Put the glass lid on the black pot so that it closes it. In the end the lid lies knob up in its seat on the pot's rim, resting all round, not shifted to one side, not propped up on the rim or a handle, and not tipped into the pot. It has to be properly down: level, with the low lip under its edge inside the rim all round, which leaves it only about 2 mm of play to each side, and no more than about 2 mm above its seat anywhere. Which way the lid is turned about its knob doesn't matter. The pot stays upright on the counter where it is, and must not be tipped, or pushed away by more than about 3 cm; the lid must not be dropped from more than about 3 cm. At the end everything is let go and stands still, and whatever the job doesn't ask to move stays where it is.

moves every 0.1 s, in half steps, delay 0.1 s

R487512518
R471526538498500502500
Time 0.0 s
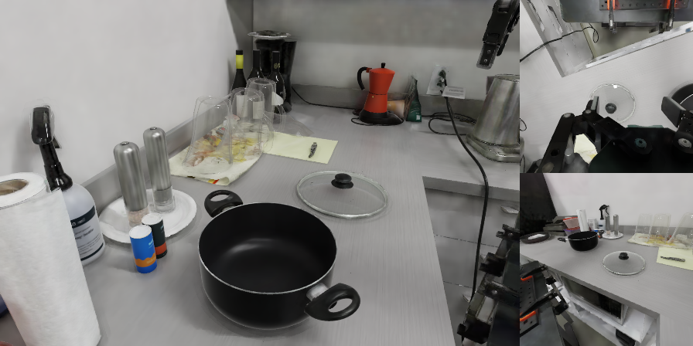C528 R597530399504599513437513424088e681450309

R445554572496500501500
R428576601492500501500
R413596625490500500500
R405612638488500500500
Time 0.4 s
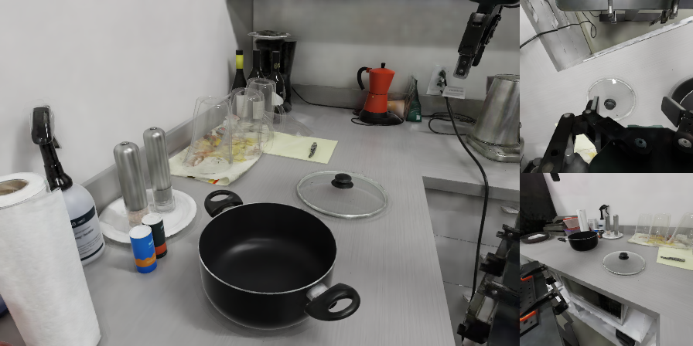C528 R590537407502599512436510424088e673445317

R402626641486500498500
R403634639486500498500
R404644634486498500500
R407650628486498502500
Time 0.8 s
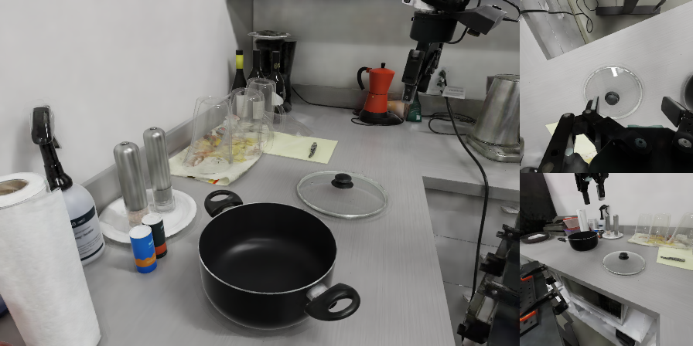C528 R577554424502600507436507423088e651440340

R414658619487498502500
R420664612489498502500
R431652596491498503500
R441640581
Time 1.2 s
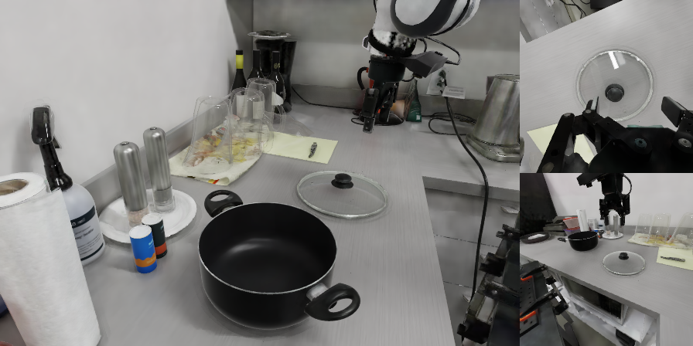C528 R567577439501600502436502423088e630446362

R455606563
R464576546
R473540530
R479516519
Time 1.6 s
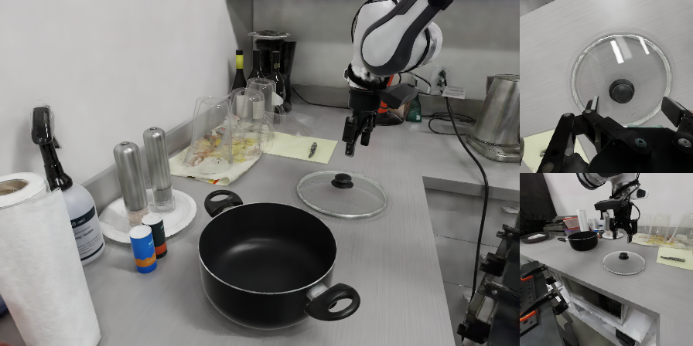C528 R562594446502600500436501423088e619455374

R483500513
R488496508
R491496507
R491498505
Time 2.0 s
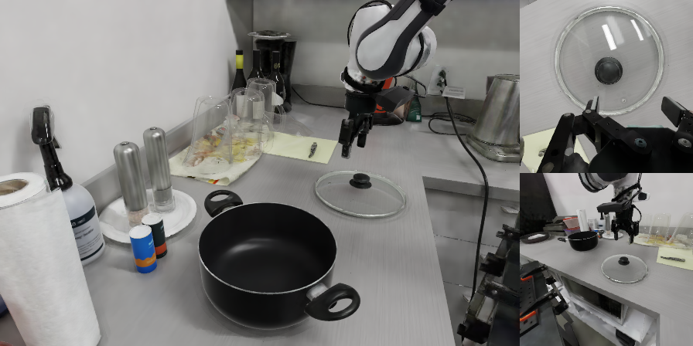C528 R560595448502600500437501423088e617457375

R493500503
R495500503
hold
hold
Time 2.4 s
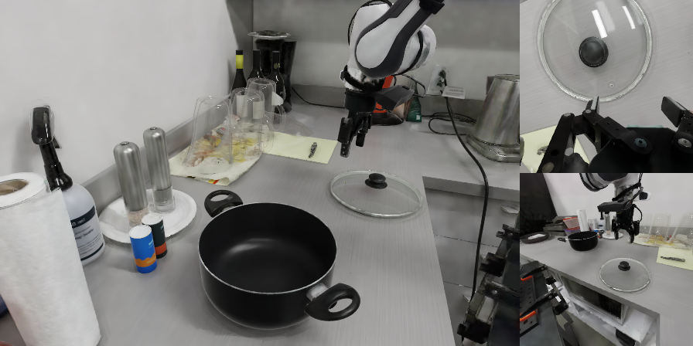C528 R560594448500600500437500422088e617457376

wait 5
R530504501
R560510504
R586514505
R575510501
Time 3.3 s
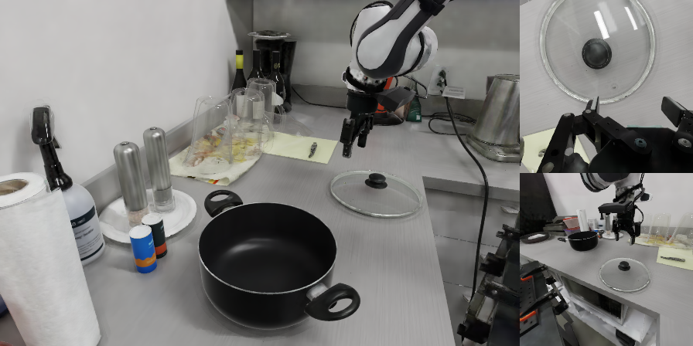C528 R563596450500600499437499422088e618457377

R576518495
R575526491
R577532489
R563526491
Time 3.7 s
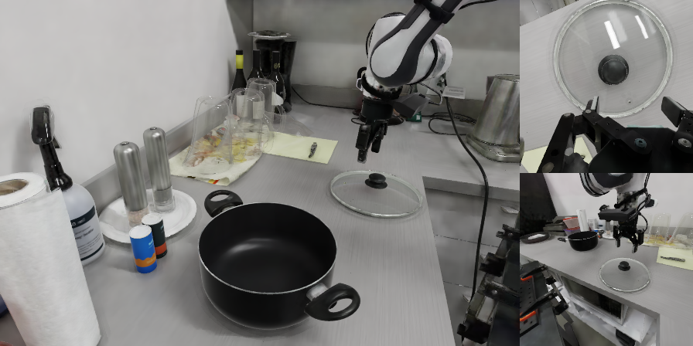C528 R573601451500600499437499423088e621458379

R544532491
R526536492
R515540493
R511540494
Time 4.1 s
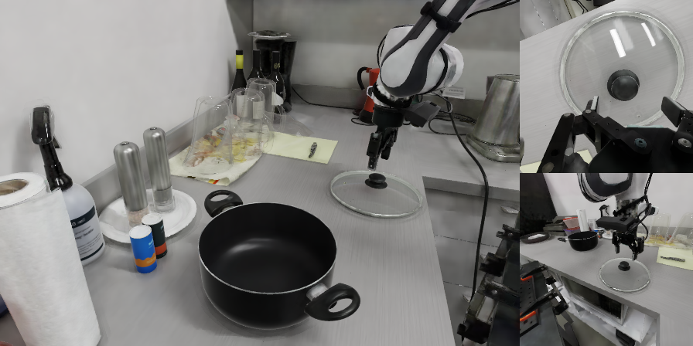C528 R579606451500600499437499423088e622458381

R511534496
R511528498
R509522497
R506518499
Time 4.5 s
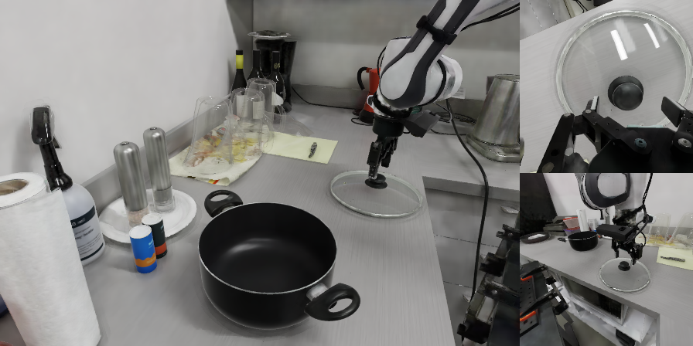C528 R581611450500600499437499423088e620461383

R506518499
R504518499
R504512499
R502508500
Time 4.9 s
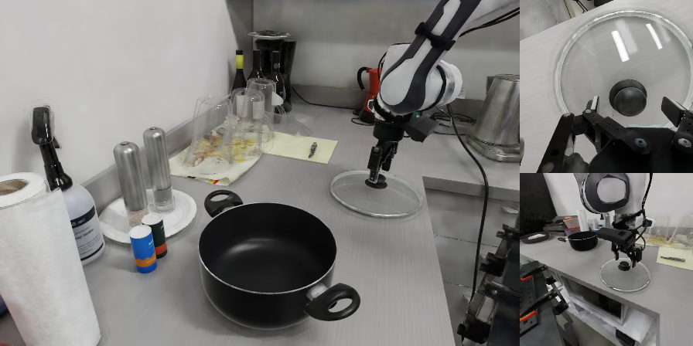C528 R581614450500600499437499423088e619462384

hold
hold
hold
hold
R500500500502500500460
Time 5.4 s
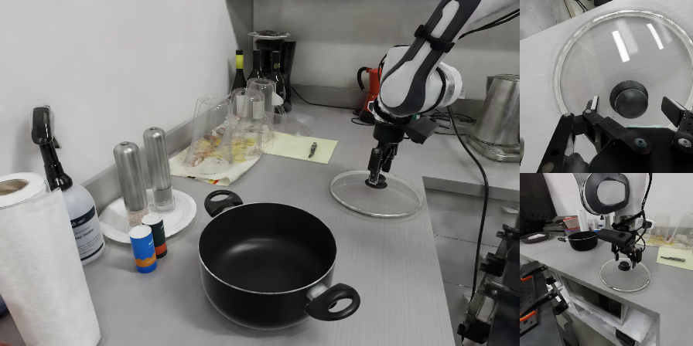C528 R582614450500600499437500423088e619463385

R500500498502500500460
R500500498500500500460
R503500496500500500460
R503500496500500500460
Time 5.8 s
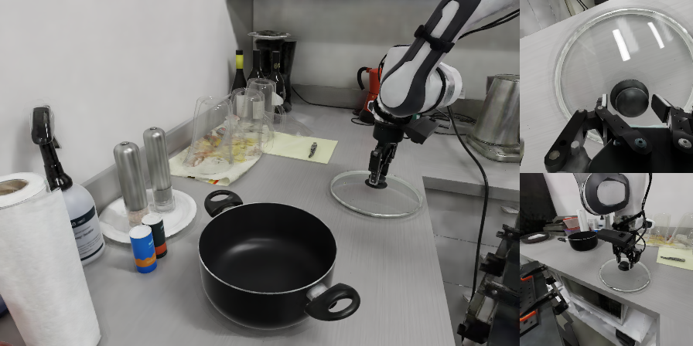C528 R581614450500600500437500422061e619463385

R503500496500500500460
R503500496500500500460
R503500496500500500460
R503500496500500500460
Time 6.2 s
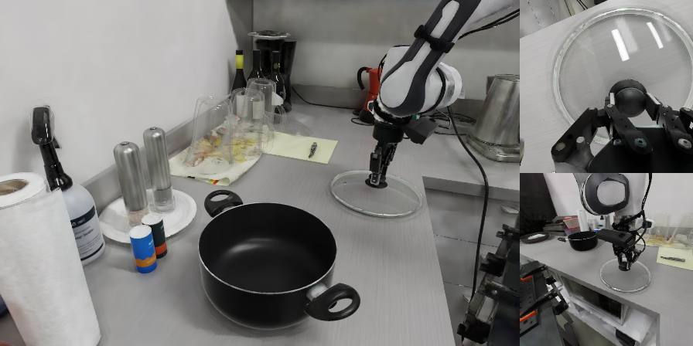C528 R581614450500600500437500422046e619463385

R503500496
R503500496
R503500496
R503500496
R503500496
R503500496
R503500496
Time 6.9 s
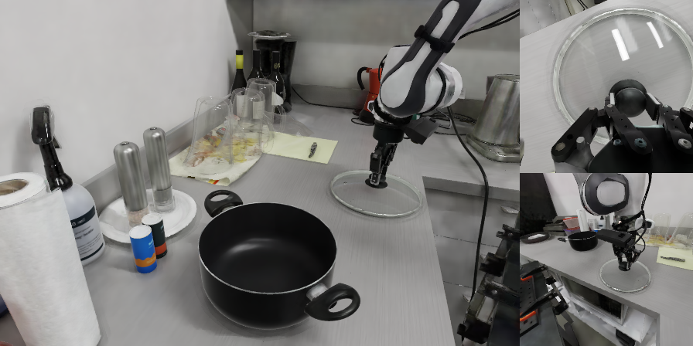C528 R581614450500600500437500422046e619463385

R503500496
R503500496
hold
R502476498
R502454498
R500408498
R496362501
R481322493
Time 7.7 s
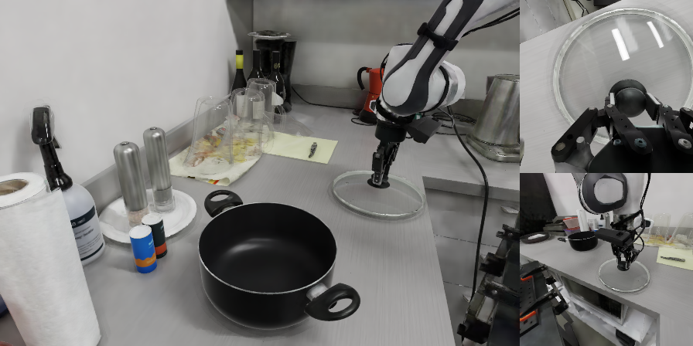C528 R582612449500600499437499423046e620460382

R469302480
R450312451
R432332425
R415366402503504496490
